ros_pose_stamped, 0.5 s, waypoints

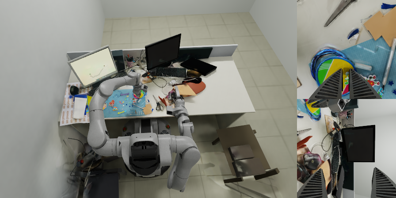R 439 -240 286, 94 2 -33, 33 2 94, 119. L 593 53 26, 9 -3 -100, -93 34 -10, 15. Camera -189 -26 1308, 50 -1 -87, -4 -100 -2
right_pose: {position: {x: 0.4390, y: -0.2403, z: 0.2857}, orientation: {x: 0.567, y: 0.585, z: 0.413, w: 0.407}}
right_gripper: {position: 0.1192}
left_pose: {position: {x: 0.5930, y: 0.0535, z: 0.0261}, orientation: {x: -0.572, y: 0.819, z: -0.039, w: 0.030}}
left_gripper: {position: 0.0153}

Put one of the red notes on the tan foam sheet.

right_gripper: {position: 0.1190}
left_pose: {position: {x: 0.5827, y: 0.1376, z: 0.0409}, orientation: {x: -0.605, y: 0.796, z: -0.004, w: 0.003}}
left_gripper: {position: 0.0193}
